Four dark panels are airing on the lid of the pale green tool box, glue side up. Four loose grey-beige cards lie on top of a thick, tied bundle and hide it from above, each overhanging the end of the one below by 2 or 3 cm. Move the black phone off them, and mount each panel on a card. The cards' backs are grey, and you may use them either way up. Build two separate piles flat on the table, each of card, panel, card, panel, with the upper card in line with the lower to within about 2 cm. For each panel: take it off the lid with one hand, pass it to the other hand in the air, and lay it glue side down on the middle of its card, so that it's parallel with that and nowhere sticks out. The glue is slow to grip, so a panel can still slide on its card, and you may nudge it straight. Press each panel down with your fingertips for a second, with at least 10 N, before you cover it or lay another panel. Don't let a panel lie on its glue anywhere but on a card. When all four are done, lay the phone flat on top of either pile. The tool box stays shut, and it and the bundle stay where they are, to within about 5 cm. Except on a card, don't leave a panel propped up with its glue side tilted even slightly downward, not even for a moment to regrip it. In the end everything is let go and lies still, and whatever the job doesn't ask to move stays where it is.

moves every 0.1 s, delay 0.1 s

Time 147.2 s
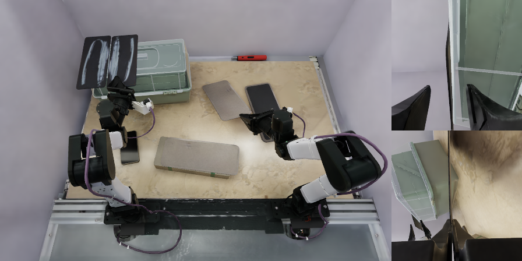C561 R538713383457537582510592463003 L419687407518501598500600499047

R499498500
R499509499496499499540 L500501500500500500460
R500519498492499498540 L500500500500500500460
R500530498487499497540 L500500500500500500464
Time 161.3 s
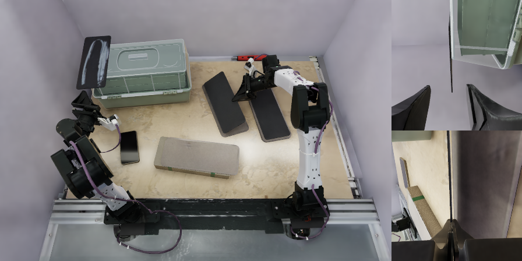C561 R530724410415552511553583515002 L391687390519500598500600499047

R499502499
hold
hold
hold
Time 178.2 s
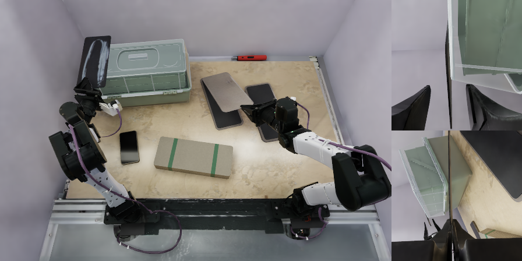C561 R537700385455537581511593464003 L389688406518501598500600499047

R500502499
R500502498
R500502499
R500502499
R501502499
R501502499
R501502499
R501502499
R501502499
R496507505500501500498
R491512511500503500498
R487516516500504500498
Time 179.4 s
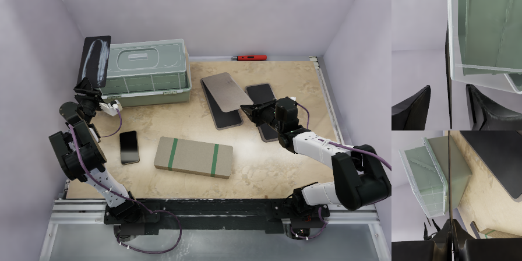C561 R537701385455538581511592463003 L389688406518501598500600499047

R484513518501504501498
R487506518504505502498
R491503517506505502498
R495507512505504502498
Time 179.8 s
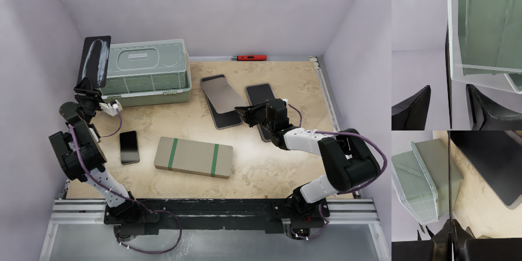C561 R533708388457542580512591459003 L389688406518501598500600499047

R497509508504503502498
R499507504503502501498
R500504501
R501502499
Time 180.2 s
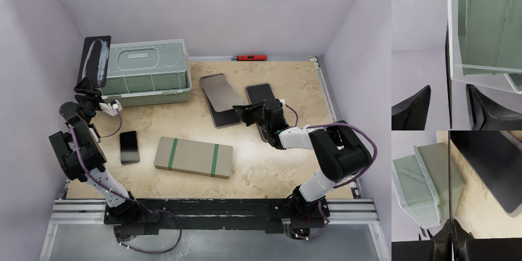C561 R531711392459538583510592462003 L389688406518501598500600499047

R501502498
R500502497
R500502497
R500503497
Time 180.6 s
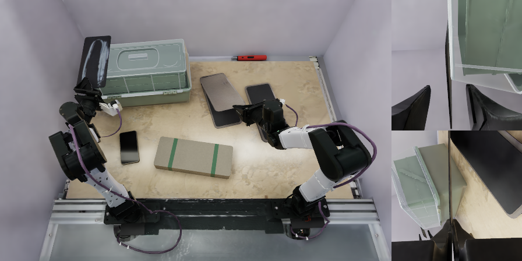C561 R532711392459538583510592463003 L389688406518501598500600499047

R500504497
R500503498
R500502499
hold
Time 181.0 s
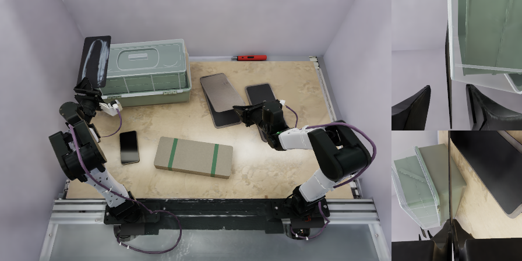C561 R532711391459537583510593463003 L389688406518501598500600499047

hold
R500512499495500499540 L500500500500500500460
R501523498490500498540 L500500500500500500460
R501533497484500496540 L500500500500500500464
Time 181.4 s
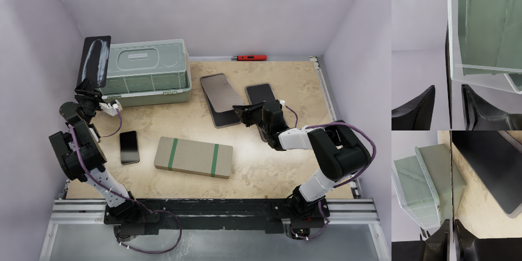C561 R532712391459538583509592463024 L389688406518501598500600499022

R501539497480500495540 L500500500500500500492
R500534499479500495540
R499528503480500495537
R501521499483500496514 L502488498500500498500
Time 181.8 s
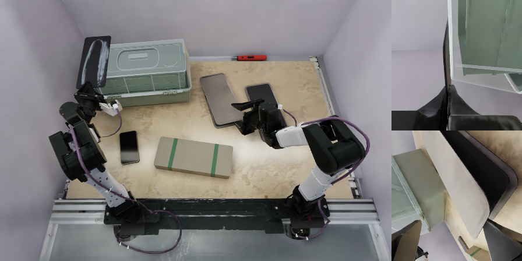C561 R532722391462551577512585449082 L389687406518501598500600499002

R502517494485499497508 L504476497500501495499
R505512484488499498500 L516462495501502481499
R506505479491499499500 L528449493502503468499
R508492477495499497500 L550444493504508453499
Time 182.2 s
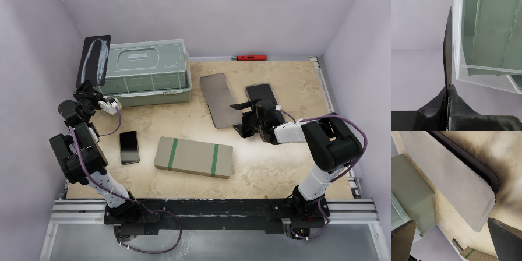C561 R532727389464561571515579440092 L391683406519500598507600499002

R511482474498499496500 L564447494504512441499
R511458483508499495500 L574459495500516431499
R511443491516500495500 L578468495496519425499
R514429499524503498500 L581477496491521421499
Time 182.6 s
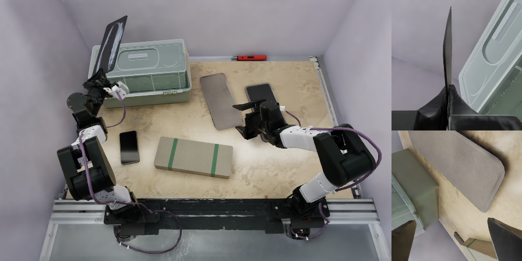C561 R533717385463557574514582444092 L412667406529485594553585497002

R516421504529506501500 L582482496486523420499
R516428505528507504500 L581489498481524420499
R514433507527506506500 L581492498477524421499
R512442507524505506500 L580495498472523423499
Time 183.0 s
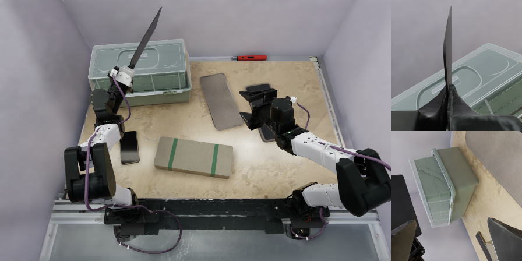C561 R536694386465532588508595469092 L440664406538476589591529469002

R512447507522504505500 L581499500467523425499
R510451508520503504500 L580502499462522428499
R510454510518503504500 L579504498457522430499
R506465516514502502500 L577508492453520435499
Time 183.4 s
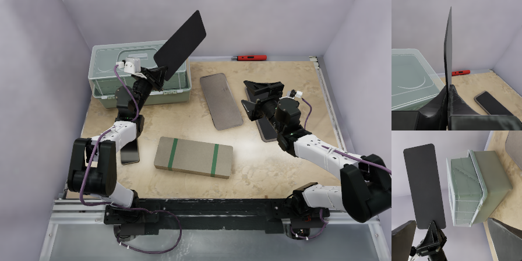C561 R537680388466511593501599488092 L468666404545477586575456450002

R501473521510502500500 L575512489450518439499
R496481526507501499500 L566512485453514449499
R493485527506501498500 L558510484457512456499
R493487525505501498500 L543507486464508466499
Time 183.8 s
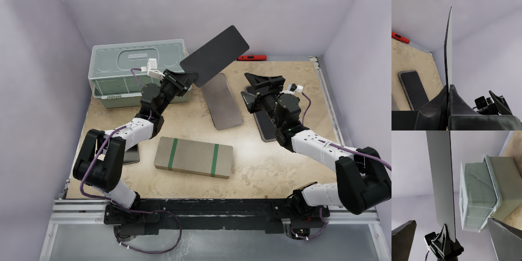C561 R537675393467504594499600496092 L493671399555491583529409471002

R492488524504501498500 L534503489470505473499
R496488517504501498500 L519499495481502482499
R499488512503501498500 L508496499489500488499
R501489506503501498500 L500495502495498493499
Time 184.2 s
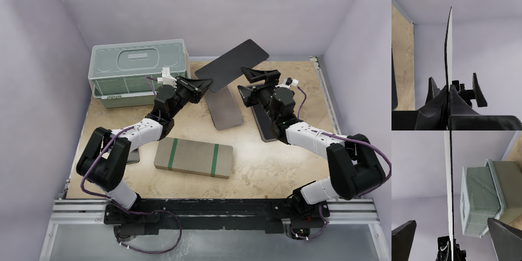C561 R534675399467503594499600497092 L505674394560502580506400497002

R502489505503501498500 L498493503498498495499
R502490505502500498500 L498493503499498497499
R501490504 L499493503500498497499
R501492504 L499493502
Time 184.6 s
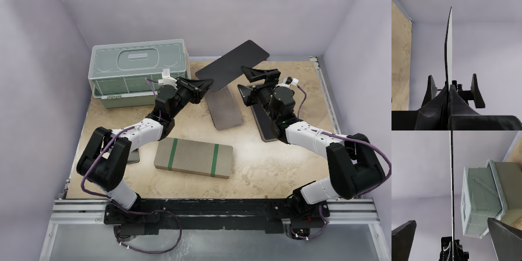C561 R534673400467501594499600498092 L505674395559503580502400502002

R501498502 L499493502
R502503501 L500495500
R502505500 L500495500
R501503500 L501496499
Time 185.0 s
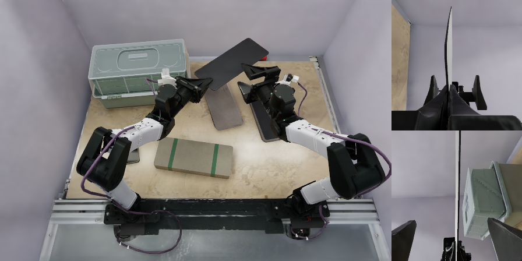C561 R534671400467500594500600500092 L504673395558502581501400502002

L501497499
L501497499
R500498499 L501498499
R500498499 L501498499
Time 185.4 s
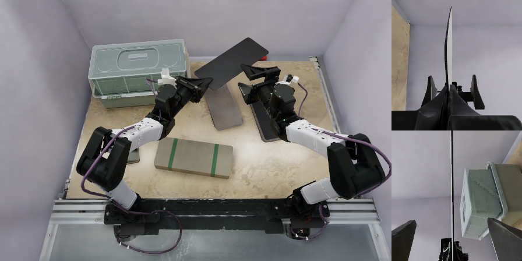C561 R534673400468502595501600498092 L504673395558502581501400502002

R500497500 L501498499
R500498499 L500498499
R500497499
R500497500
R500498500
R500498500
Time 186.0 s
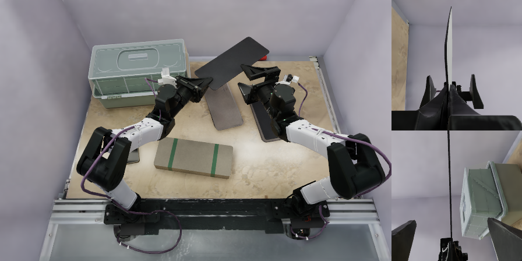C561 R534673400467502594501600498092 L504672395558501581500400501002

R500498500
R500498500
R493498507501500501460
R486497514501499501460
R484498517501499500460
R485505516499500500460
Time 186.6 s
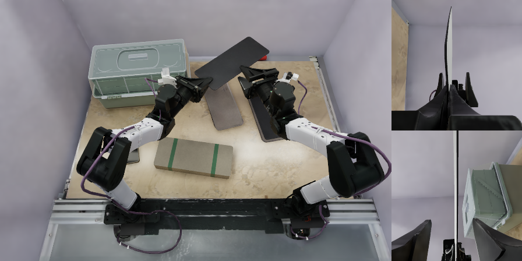C561 R533670403467500594501600500052 L504672395558501581500400501002

R489509508498500499460
R491508503499500500465
R493506501499499500485
R493505501500499500495 L500503500
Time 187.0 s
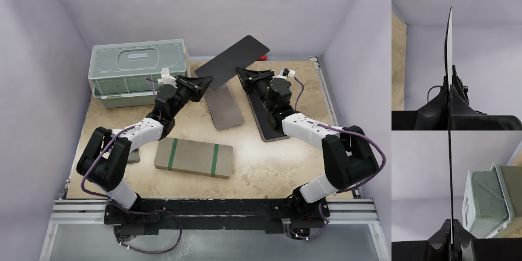C561 R532671406467501594501600499004 L504671395558499582500400500002

R493504501 L500505500
R494504501 L500505500
R494504501 L500504500
R495503500 L501504499
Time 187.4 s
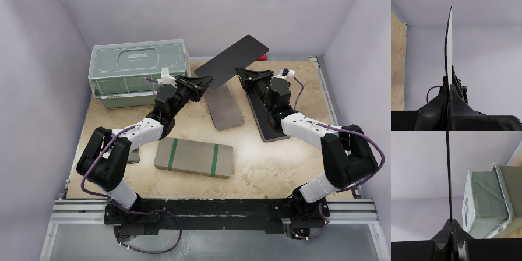C561 R531672406467501594501600500002 L504671396557500582500400500002

R495502499 L501503499
R497501499 L501502499
R497500498 L501501498
R497500498 L501501498
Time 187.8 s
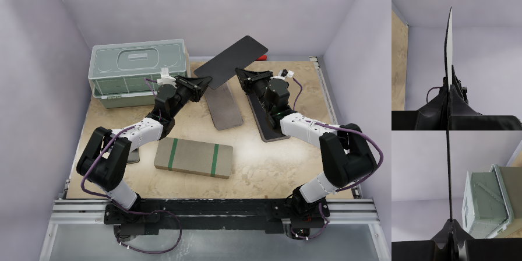C561 R531672406468501595500600499002 L504672396557501582500400501002

R497500498 L502501498
R497500499 L501501498
R498500499 L502501498
R498500499 L502501498
R498500499 L502501499
R498500499 L502501499
R498500499 L502501499
R498500499 L502501499
R498500499 L502501499500501501540
R498500499 L501501499500501501540
L501500499500501500540
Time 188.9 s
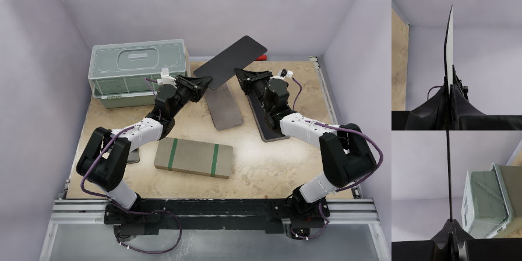C561 R529672406466501594501600499002 L504673395558502581501400501023

R508500504499503501499 L498497502500499499540
R511500505499505501499 L496496503501498498540
R511500505499505501499 L496496504501498499537
R509500504499504501499 L496496503501498498515
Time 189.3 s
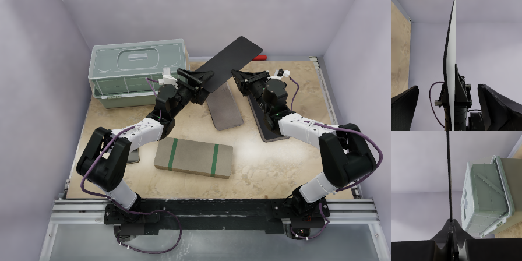C561 R527672404463501593502600500002 L505673395559503580502400502081

R508500504499504501499 L497496503501498499508
R507500503499503501499 L498496502
R505500502 L498496502
R502500500 L498496502
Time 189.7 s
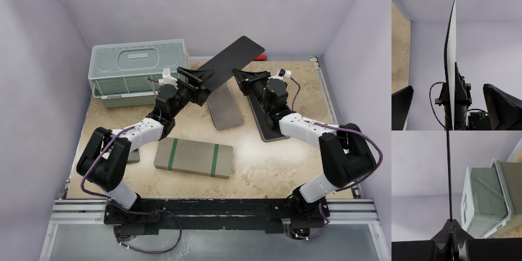C561 R529672405465501594502600500002 L505673395559503580502400502092

L498497502
L499497501
L492498490
R499498499 L484499479
